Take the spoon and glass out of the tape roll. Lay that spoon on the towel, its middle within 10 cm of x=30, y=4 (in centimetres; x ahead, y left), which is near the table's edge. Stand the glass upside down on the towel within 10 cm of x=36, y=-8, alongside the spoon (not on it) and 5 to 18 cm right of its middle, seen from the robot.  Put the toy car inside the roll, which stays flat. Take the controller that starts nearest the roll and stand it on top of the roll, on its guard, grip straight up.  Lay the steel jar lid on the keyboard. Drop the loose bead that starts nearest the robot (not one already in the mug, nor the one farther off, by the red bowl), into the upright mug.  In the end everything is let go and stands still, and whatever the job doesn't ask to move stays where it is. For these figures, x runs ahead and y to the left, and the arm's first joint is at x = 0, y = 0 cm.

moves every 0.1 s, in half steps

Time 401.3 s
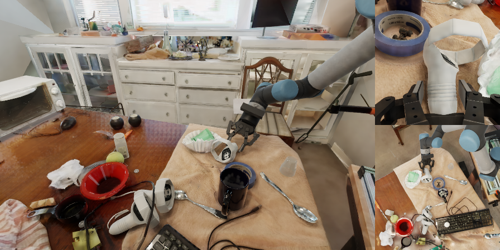C531 R545616399447563443418480553047

R494512495500502500460
R498506496500502500460
R498504496500500500460
hold
R500502497500500500464
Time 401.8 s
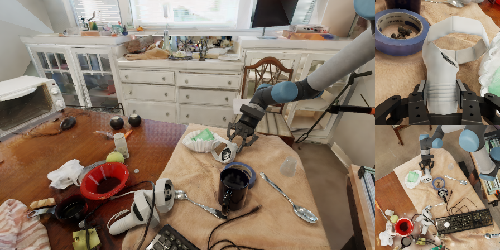C531 R545618398447563443418480554036

R500502497500500500464
R500502500500500500464
R501500499
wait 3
R511482494
R519462488
R529444483
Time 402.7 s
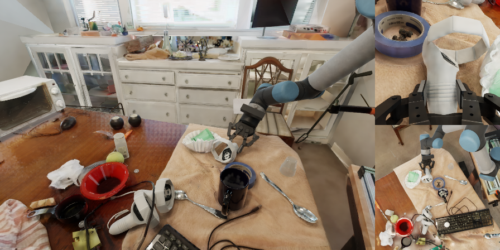C531 R545617398447563443418480554036

R535430480
R534428475505502491490
R533430471511506483490
R528440464519510471490
R525448458525514461490
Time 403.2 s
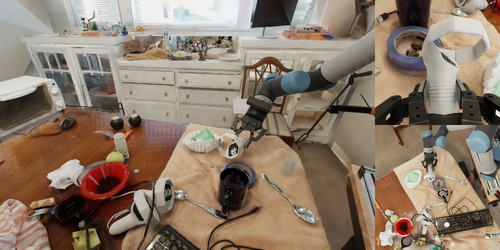C531 R550608394449566445418483554036

R521454454532516454490
R518456451536516449490
R518458451538518448490
R518458451539518446490
R518456451539518446490
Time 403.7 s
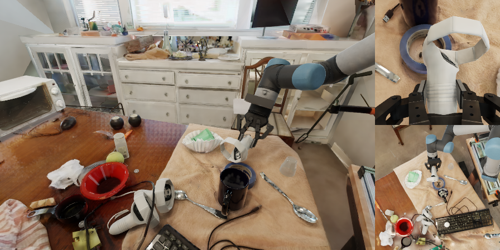C531 R553602386465585461419494559036

R518456451539518446490
R517456450539518446490
R517456450539518446490
R517456450539518446490
R517454450541518448490
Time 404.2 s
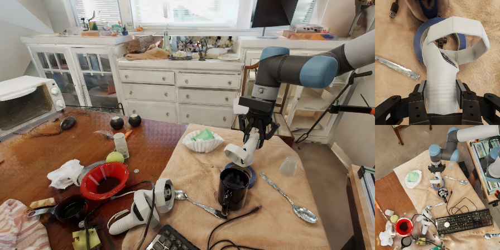C531 R556596377492598483426506567036

R518452451541518448490
R517452453541518448490
R517450453541518448490
R515450451539518446490
R510458466531514461490
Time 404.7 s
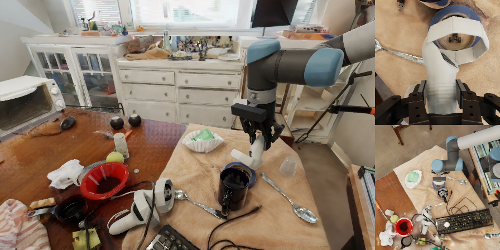C531 R559590369520598502435512575036

R505468477522508474490
R502478489514504485490
R500486497507502493490
R500490500
R499492501
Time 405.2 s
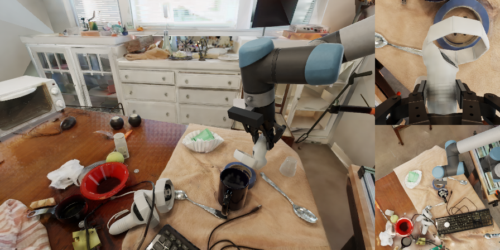C531 R560588367529596508438512578036

R497494503
R499496501
hold
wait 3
R499502499500502497490
R496506496501506490490
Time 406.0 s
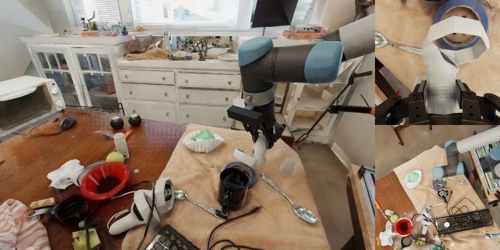C531 R559587367529595508438512578036

R491510492503512479490
R484516488510518466490
R478520482515522454490
R471520478524522445490
R462520476532520439490
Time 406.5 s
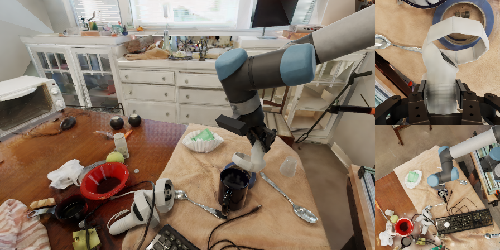C531 R557589365547588510449518584036

R457520473539518438490
R451518473545512440490
R450516475545506446490
R454514479541502456490
R464510483533500468490
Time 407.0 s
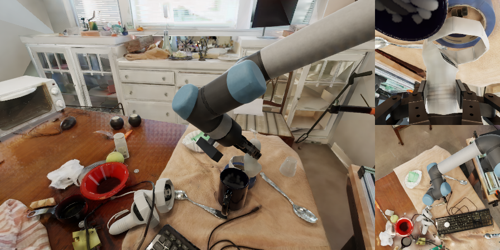C531 R551592362570569521459514590036

R476508488522498479490
R486504492514498488490
R493502496507498496490
R496502499
hold
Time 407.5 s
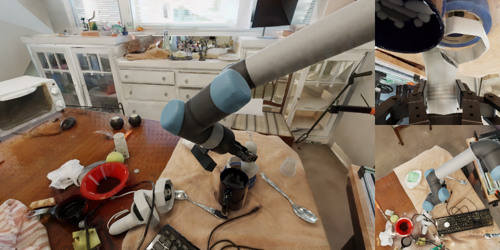C531 R548592360575560527460509591036

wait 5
R500502500
R501504499
R500506497
R500506497
R501508496
R501508496499502499490
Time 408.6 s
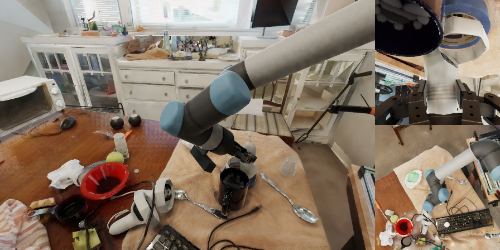C531 R547593360575561528459508591036

R503508497
R503510497
R503510497
R501508499
R501506499
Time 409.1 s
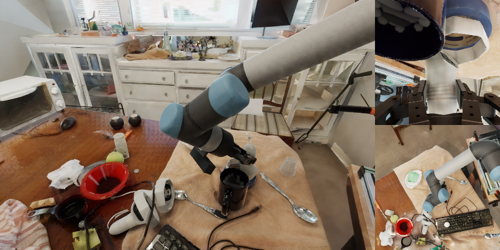C531 R547594360575560527460509591036

R503506500
R503508500
R503508500
R503508500
R503508500
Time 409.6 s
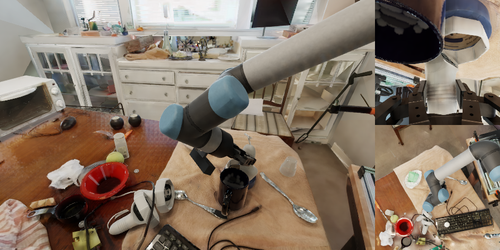C531 R547595360575560527460509591036

R504508498
R504508498
R504506498
R503506500
R500500500
hold
R500498500
R500496500
R500496500
